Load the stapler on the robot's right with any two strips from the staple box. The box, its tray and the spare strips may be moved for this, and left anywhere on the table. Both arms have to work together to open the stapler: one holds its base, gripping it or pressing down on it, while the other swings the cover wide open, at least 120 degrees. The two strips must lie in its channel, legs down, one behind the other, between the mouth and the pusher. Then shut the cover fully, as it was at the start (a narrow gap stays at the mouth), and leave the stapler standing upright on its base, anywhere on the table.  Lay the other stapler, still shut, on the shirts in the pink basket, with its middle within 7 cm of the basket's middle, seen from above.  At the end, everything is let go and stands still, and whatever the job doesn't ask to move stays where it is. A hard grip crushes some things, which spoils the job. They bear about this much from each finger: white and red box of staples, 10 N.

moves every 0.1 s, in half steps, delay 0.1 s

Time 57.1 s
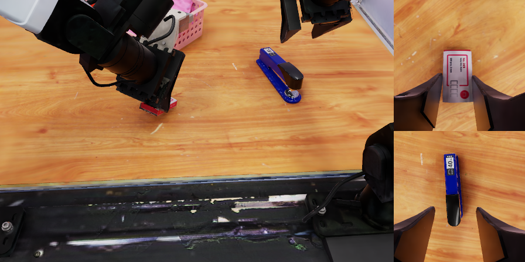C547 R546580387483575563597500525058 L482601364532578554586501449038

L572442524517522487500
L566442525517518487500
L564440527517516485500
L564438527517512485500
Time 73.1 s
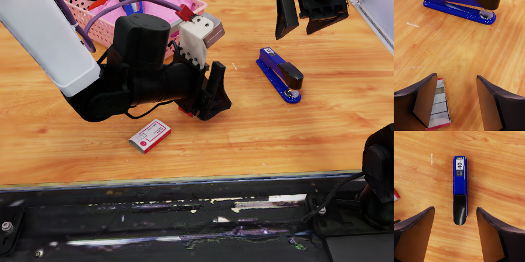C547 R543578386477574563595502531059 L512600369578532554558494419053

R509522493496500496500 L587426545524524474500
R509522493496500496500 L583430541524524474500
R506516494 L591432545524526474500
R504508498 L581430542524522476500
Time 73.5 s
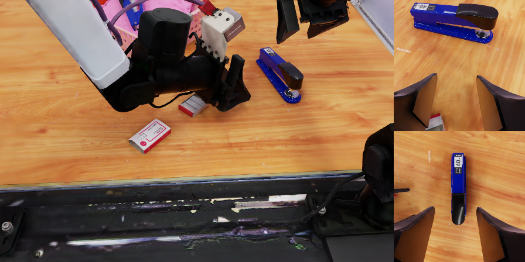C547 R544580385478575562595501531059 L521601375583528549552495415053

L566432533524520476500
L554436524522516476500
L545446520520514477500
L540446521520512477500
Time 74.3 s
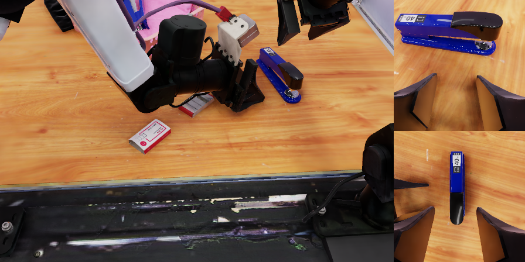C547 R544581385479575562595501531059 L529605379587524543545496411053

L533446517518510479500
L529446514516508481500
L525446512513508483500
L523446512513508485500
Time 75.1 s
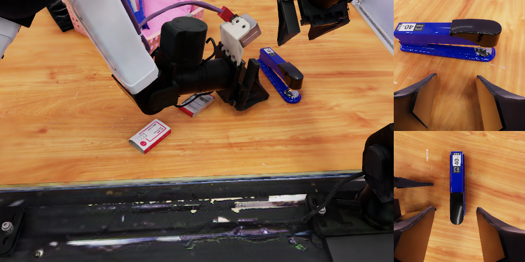C547 R544581385479576562595501531059 L531604380589519542543496410053

L511464507509502489500
L506478502506502494500
L502488502
L500492502
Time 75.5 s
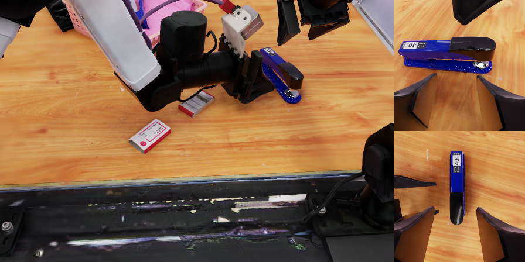C547 R544581385479576562595501531059 L533599381591513540541498409053

L500496502
L500496502
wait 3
R503518488490500497488 L510504505500500500460
R508532481482500495488 L517510509500500500460
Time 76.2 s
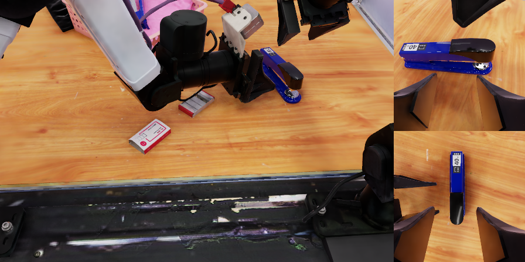C547 R544581385479576562595501531056 L534599381591512540541499409043

R510540475477500492491 L521516512498500500466
R510534475480500494500 L514530505496500504494
R510528475482500495500 L506540498493500508500
R510524477484500495500 L502540494493502508500
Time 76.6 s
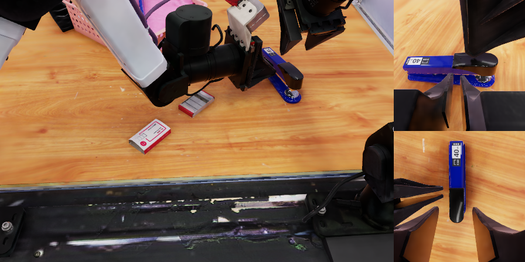C547 R545585384481580556595501531048 L537596384591508541541500409008

R510526477484498495500 L504534494494502506500
R510526475482498495500 L506536494494502506500
R510524475485498493500 L505536492493502508500
R508522477485498493500 L505536492493502508500
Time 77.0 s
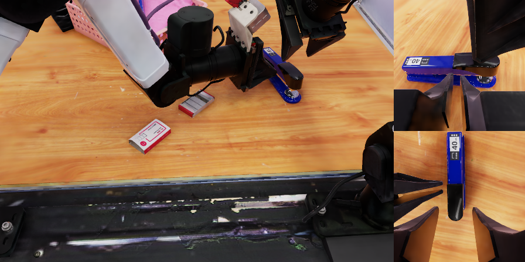C547 R546588382482583552595501531048 L537597384591508541541500409008

R508522477484498495500 L505534492493502508500
R508520479486498495500 L505534492493502508500
R508514481488498495500 L503538492493500508500
R505508484492498495500 L501540490493500508500
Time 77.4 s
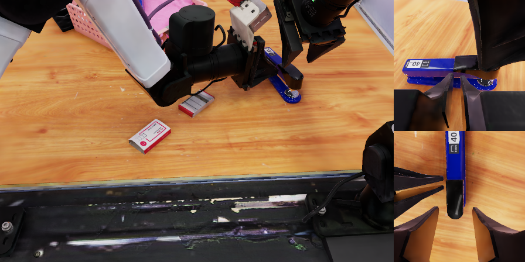C547 R546591381483586549595502531048 L538596385591508541541500409008

R505506484492498495500 L499540490491500509500
R505506486494498496500 L499536492493500508500
R505506486494498496500 L496534494493500508500
R505504488494498498500 L496532494493500508500
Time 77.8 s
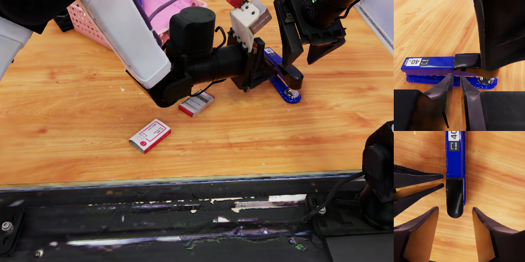C547 R546591380483587547595501531048 L538598385591509540541500409008

R503504492 L498526496494500506500
R502502494 L498514496
L500504498
hold
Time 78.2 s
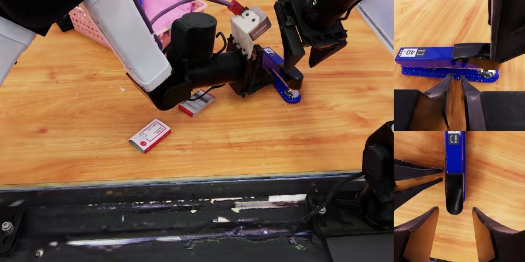C547 R547592378484588545595501532048 L537602384591513540541499409008

R500498504
R500498504
R500498504
R498498504
R498498504
R498498504
R498498504
R498498504
R498508504 L506498500
R500518504 L510500503
R500530504 L516500503
R500538502 L518504503
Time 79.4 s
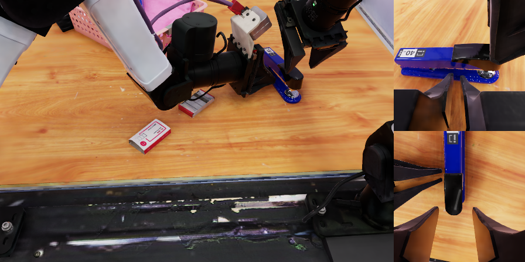C547 R547593378484588545595501532048 L538601385591512540541498409008

R500538502 L516510503
R500532506 L514514503
R497524510506500500500 L510514503
R497514510506500500500 L506516502
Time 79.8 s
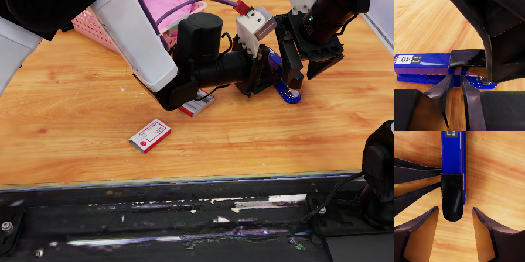C547 R547599378485589543595501531048 L540602385591511539540498408008

R497506508 L504518500
R498502506 L504516500
R498502504 L502518500498500504500
L500524498495500508500
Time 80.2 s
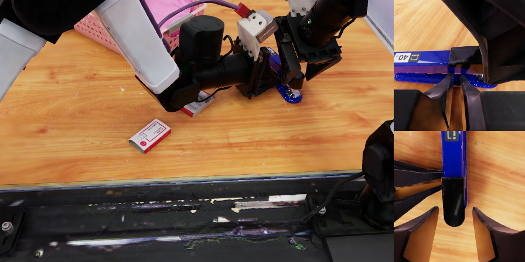C547 R547599379484588545595501532048 L541603385591512539540498408008

L498526498495500508500
L498528496495500508500
L498526496495500508500
L498526496495500508500
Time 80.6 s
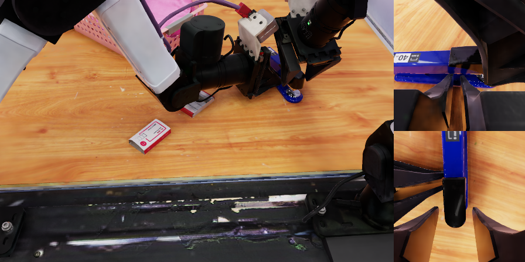C547 R547600379484588545595501532048 L541603385591512539540498408008

L496528496495500508500
L496526496495500508500
L496526496495500508500
L496526496495498508500
L496526496495498508500
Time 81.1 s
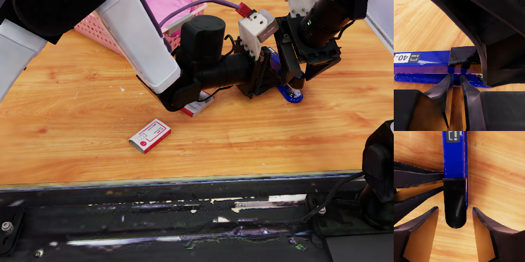C547 R547600379484588546595501532048 L541603385591512539540498408008

L494526496495500508500
L494524496495500508500
L494524496495500508500
L494524496495500508500
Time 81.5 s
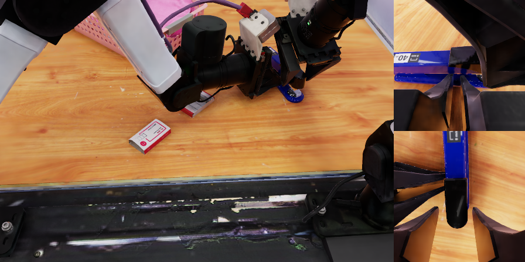C547 R547600379484588546595501532048 L542603385591512540540498409008

L494524496495500508500
L494524496496500506500
L494522496496500506500
L494520496496500506500
L494520496496500506500
L494520496496500506500
L494520496496500506500
L494520496496500506500
L494518496496500506500
L494518496496500506500
L494518496
L494518496
L494518496
L494518496
L494518496
R502500500500500500494 L494518496
R502500500500498500494 L494518496
R504500500500496500488 L494518496498500506500
R502500500500494500488 L494518496498500506500
R504500500500496500488 L494518496496500506500
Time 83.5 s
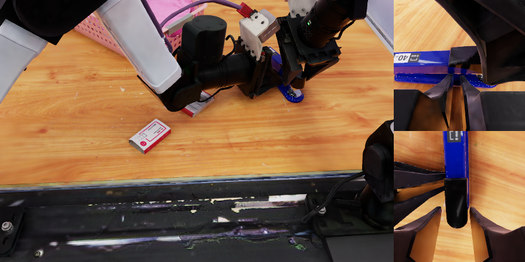C547 R547600379484588546595500532034 L542603385591512540540498409008

R502500500500496500488 L494518496
R502484502500498500488 L494518498496500506500
R498466504500498502491 L494518496
R495452508500498500494 L494518496
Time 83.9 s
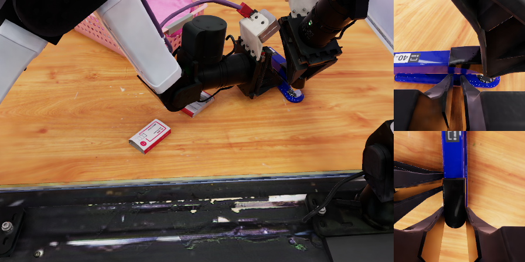C547 R548600379484588546594500533027 L542603385591512540540498409008

R495436512500498500494 L494518498
R490418523502498502504 L494518500496500506500
R488408531 L494518500
R480398547 L492518499
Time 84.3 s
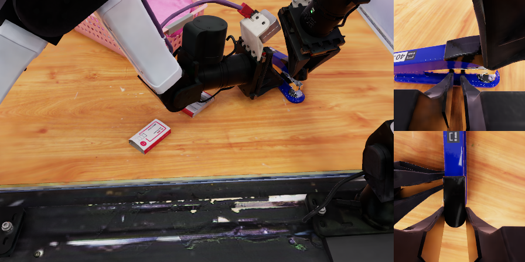C547 R547593380485589543594500534027 L542603385591512540540498408008

R477396558506500502500 L492518499
R472406570 L492518499
R472418578 L492518499
R467430588 L492518499
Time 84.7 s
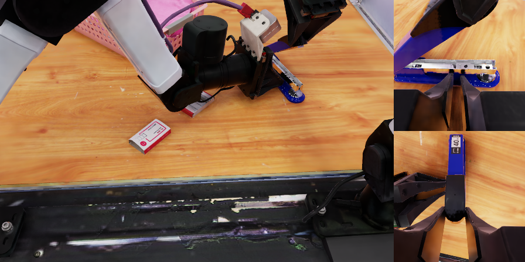C547 R545580388483589542594501535027 L542603385591512540540498408008

R464436596506502500500 L492518499
R472452580508502501500 L492518499
R469464584510504501500 L492518499
R469474588508504501500 L492518499
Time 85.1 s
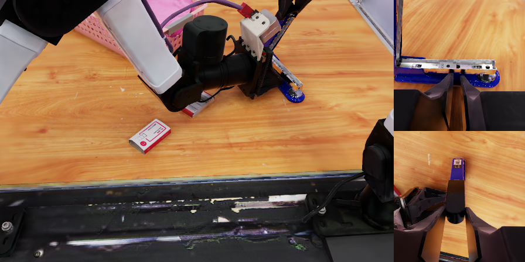C547 R541573397483589542594502534027 L542603385591512540540499409008

R474478578508502501500 L492518499
R469486588508502499500 L492518499
R469498586506502498500 L492518499
R474500576506502498500 L492518499
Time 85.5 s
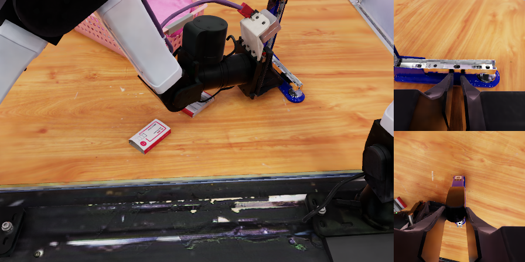C547 R538570407482589543594503534027 L542603385591512540540499409008

R473512582506502496500 L492518499
R474520580 L492518499
R479520569 L492518499
R476532572 L492518499
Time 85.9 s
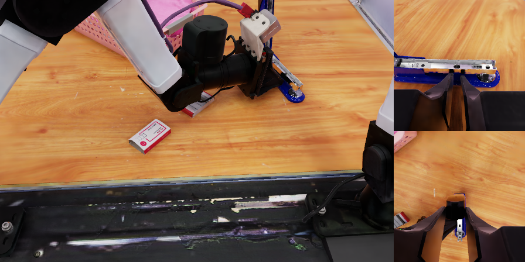C547 R533572420481588544594503534027 L542603385591512540540499409008

R479540569 L492518499
R484536557 L492518499
R483550561 L492518499
R483558559 L492518499
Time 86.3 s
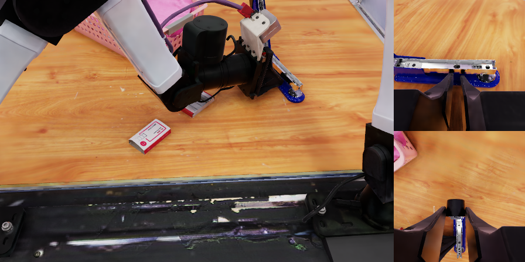C547 R530576427481587545594503534027 L542603385591512540540499409008

R488550547498502494500 L492518499
R488564547498504494500 L492518499
R491568541498504496500 L492518499
R494560532498504494500 L492518499
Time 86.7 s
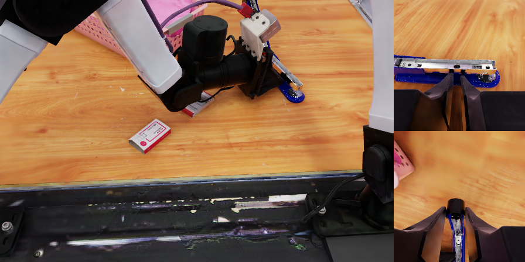C547 R528583434481587545594503535027 L542603385591512540540499409008

R494564528498504494500 L492518499
R496560520498504494500 L492518499
R497558516498504494500 L492518499
R499546510498504494500 L492518499
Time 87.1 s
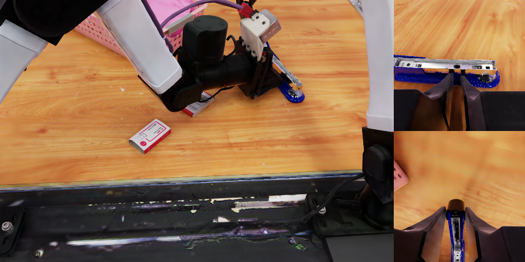C547 R526591438480587546594503535027 L542603385591512540540499409008

R499546508498504494500 L492518499
R500546506498504494500 L492518499
R500546504496504494500 L492518499
R500546504496504494500 L492518499
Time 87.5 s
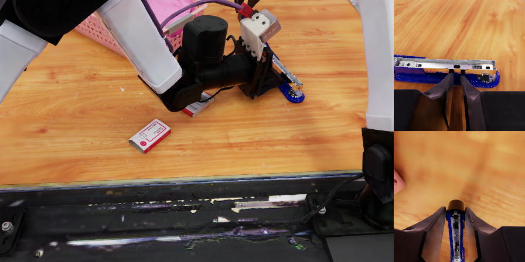C547 R526594439480587546594503535027 L542603385591512540540499409008

R500546502496504494500 L492518499
R502544502496504494500 L492518499
R502544500496502494500 L492518499
R502540500496504494500 L492518499
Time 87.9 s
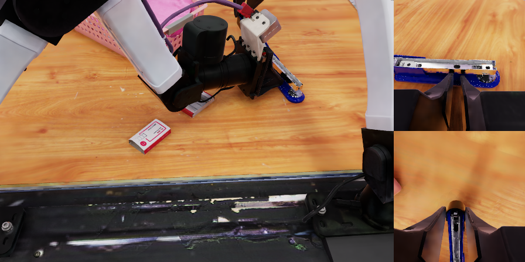C547 R526597440480587546594503535027 L542603385591512540540499409008

R502534498496504494500 L492518499
R502528498496504494500 L492518499
R502526496496504494500 L492518499
R502524496496504494500 L492518499
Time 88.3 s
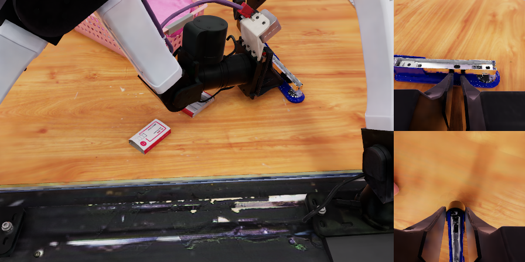C547 R526599440480587546594503535027 L542603385591512540540499409008

R502524496496502494500 L492518499
R502522496496502494500 L492518499
R502518496496502496500 L492518499
R502510496 L492518499
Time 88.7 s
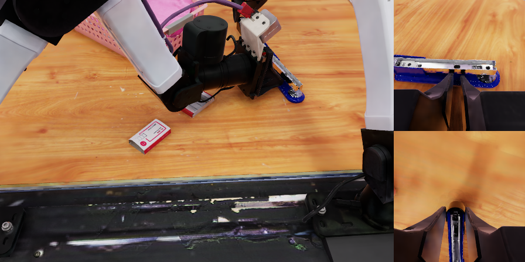C547 R526601440482587546594502534027 L542603385591512540540499409008

R502504496 L492518499
R502500494 L492518499
R500498494 L492518499
R500498494 L492518499
R500500496 L492518499
R500500496 L492518499
R500500496 L492518499
R500500496 L492518499
R500498496 L492518499
R500500496 L492518499
R500500496 L492518499
L492518499
L492518499
R500498498500500500514 L494498496500500500500
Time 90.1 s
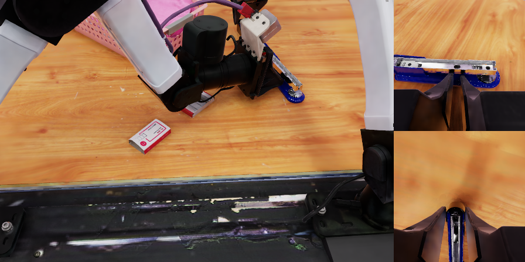C547 R526602440483587546594501534027 L542603385591512540540499409008

R500498498500500500512 L497480492504500494500
R498470500500500500509 L498454494507500490500
R493438511506498502500 L500426496509500487500
R489408513510498503500 L490398493509500489500
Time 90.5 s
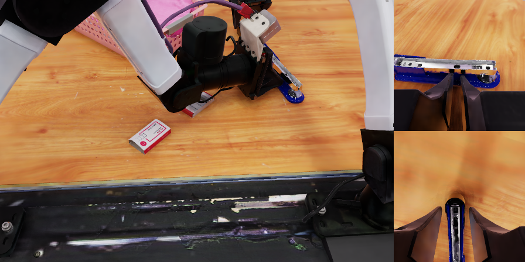C547 R528603437485590540594501533039 L542603385591512540540499409008

R485384515514496505500 L481372490507500490500
R473408484512490505500 L465358485507500492500
R459428455510484503500 L459348485509500491500
R461442459512484505500 L476348498516500481500
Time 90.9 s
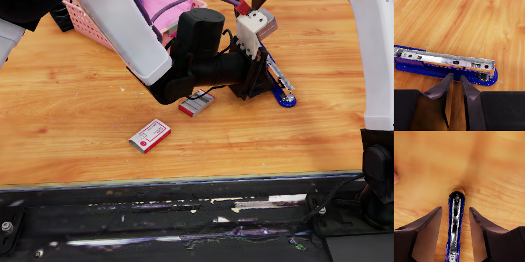C547 R527595435486591539594501533038 L536604380589526538541495409008

R467444481516486505500 L503334516525500468500
R479446512519492508500 L524332528531500460500
R490454523519496508500 L530334530534500456500
R494458524517496507500 L532330533536500455500
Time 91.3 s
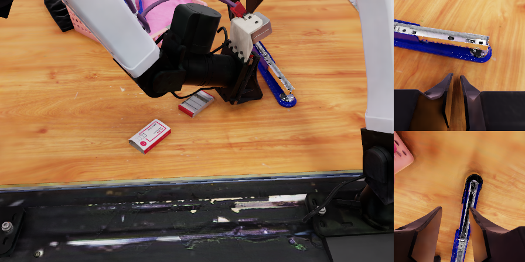C547 R523593428485592536593501537038 L531605376586535536541493409008

R494458524517496507500 L532330533536500455500
R492456525517496507500 L530332532536500455500
R492462523518496505500 L530340530534500456500
R493476517512496503500 L528360528531500460500
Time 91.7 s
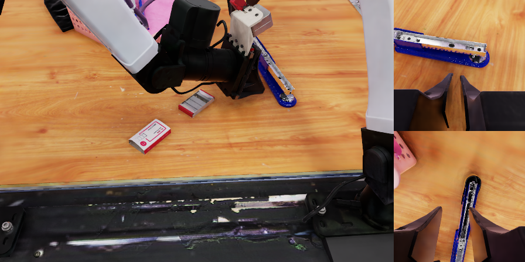C547 R523589430483590541593500538038 L532598378588530538541494409008

R483494483504492502500 L505378512524500470500
R486508475498492500500 L502410506518502477500
R478514446496488500500 L475432486513502487500
R463506433498484500500 L452458468508500495500
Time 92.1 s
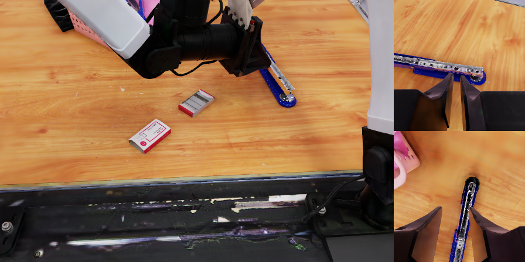C547 R523588429482588543592500540038 L532586379589520540541497409008

R450506416498480500500 L432484451502500502500
R455500436498484500500 L449490462
R455502440500484500500 L449490464502500500500
R461510439498484500500 L445494464502500502500
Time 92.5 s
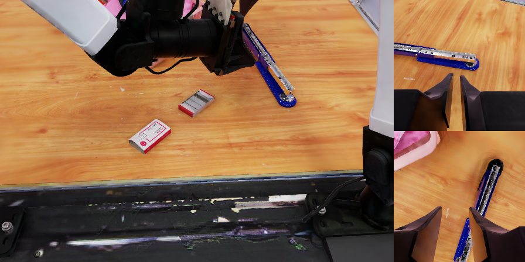C547 R517588418479589541588500547038 L523582373589522540541497409008

R460520419494482498500 L428504452500500506500
R465514435494486498500 L445498466
R461510437498484498500 L449492466502500502500
R463510435498484498500 L445498464500500504500
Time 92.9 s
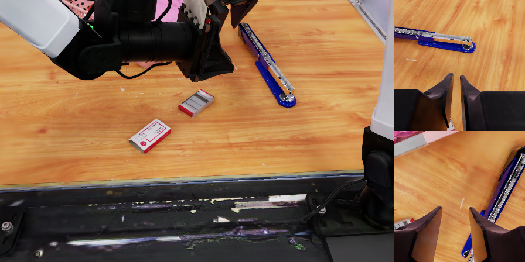C547 R512588408476589538584500554038 L513581367588526540542498409008

R462518417496482498500 L430508450497500510500
R467514433496486498500 L445506462499500508500
R465512435496486498500 L447504464500500506500
R467514435496488498500 L443512461497498508500
